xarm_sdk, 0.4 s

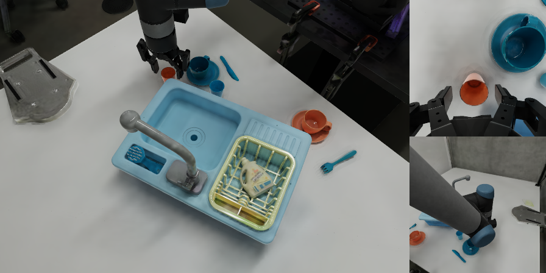R 535 -258 60, 0 0 -100, -50 87 0, 61. Camera 795 203 685, -29 -34 -89, -74 67 -2
arm.set_servo_cartesian([535.1, -258.3, 60.5, -179.9, 0.2, -150.0])
arm.set_gripper_position(611)

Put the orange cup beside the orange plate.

arm.set_servo_cartesian([535.1, -258.3, 56.3, -180.1, 0.1, -150.0])
arm.set_gripper_position(614)
